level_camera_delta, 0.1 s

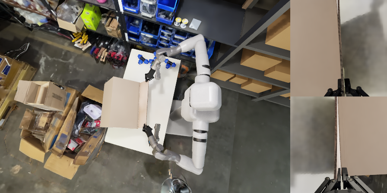R 18 1257 438, -45 66 -60, -84 -55 3, 3. L 4 1257 47, -35 57 74, 84 55 -2, 3. Camera 1588, 0 97 23, 100 0 0

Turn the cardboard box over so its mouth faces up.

R498488492500501501497 L492490491500500500497
